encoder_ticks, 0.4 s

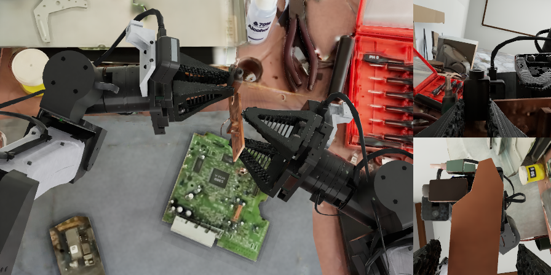R joints 23 107 32 78 -37 110, 355 -49 154, 51 86 2, -26 18 -95, 63. L joints -22 131 71 73 66 -22, 412 -22 164, 3 -100 9, -98 -1 18, 19. Camera 129 60 872, 29 -8 -95, -2 -100 8
2312,3270,2414,2934,1632,3302,63,1802,3543,2856,2877,2796,1801,19

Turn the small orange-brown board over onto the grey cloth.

2319,3271,2442,2902,1644,3303,62,1802,3543,2856,2877,2796,1801,0
